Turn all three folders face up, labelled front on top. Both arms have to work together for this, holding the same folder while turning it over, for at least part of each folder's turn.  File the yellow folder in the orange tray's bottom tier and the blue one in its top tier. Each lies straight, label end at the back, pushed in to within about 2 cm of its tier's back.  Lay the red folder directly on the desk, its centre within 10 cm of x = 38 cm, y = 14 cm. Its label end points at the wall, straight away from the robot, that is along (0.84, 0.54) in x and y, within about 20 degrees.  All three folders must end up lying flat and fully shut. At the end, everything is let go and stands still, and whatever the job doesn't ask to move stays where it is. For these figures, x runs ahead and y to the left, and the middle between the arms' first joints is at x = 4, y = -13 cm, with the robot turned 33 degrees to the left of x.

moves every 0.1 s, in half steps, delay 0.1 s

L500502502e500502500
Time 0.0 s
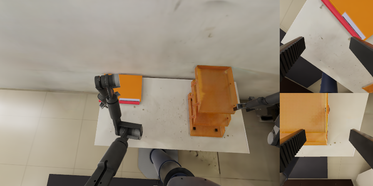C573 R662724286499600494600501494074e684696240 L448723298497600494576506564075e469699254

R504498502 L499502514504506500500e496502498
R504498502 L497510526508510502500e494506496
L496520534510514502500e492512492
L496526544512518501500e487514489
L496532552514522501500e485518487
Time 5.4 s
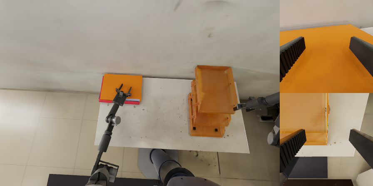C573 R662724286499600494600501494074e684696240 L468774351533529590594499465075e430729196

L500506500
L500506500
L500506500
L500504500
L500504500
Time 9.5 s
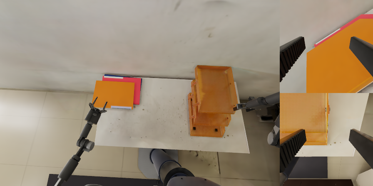C573 R662724286499600494600501494074e684696240 L419753314530518594580549465075e383698165

L485500487
hold
hold
hold
L492496504502498504500e504504498
L471490513509496512500e508510500
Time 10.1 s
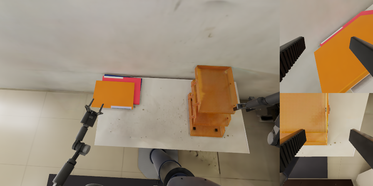C573 R662724286499600494600501494074e684696240 L415751311530518594576555465075e381694161

L441480523519494521500e514518503
L415472528525494531500e518526507
L401470526530492537500e525532511
L393470523532492545500e531538515
L396478513530492549500e535542518
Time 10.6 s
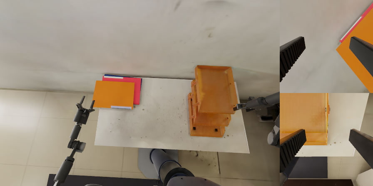C573 R662724286499600494600501494074e684696240 L397744317523505597559579482075e386699163

L408492500528494549500e539544524
L425512489522496547500e543546528
L447538478516498545500e547546532
L471556471512502540500e550546536
L493576466505506532500e550542540
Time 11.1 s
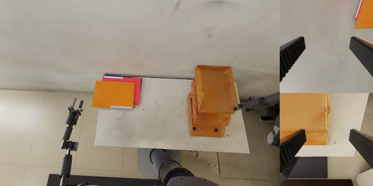C573 R662724286499600494600501494074e684696240 L379747313523494597517598502075e396710170

L516588461501508522500e548538540
L534588462499508514500e548534538
L552586464496510510500e544530538
L559574467496512504500e540524536
L557560471498510498500e532518535
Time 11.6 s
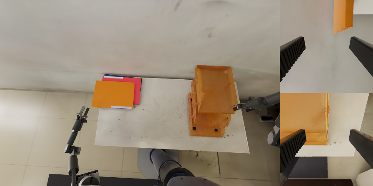C573 R662724286499600494600501494074e684696240 L386768304532499595500600501075e407719179

L543540482498506496500e523512525
L532524491e515506513
L510508498e504502508
L504502498
hold
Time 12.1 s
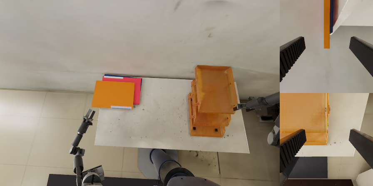C573 R662724286499600494600501494074e684696240 L396777299538501593501600499075e412722183

hold
hold
hold
L505500512500502500475
L509500522500502500475
L511498528500500500482
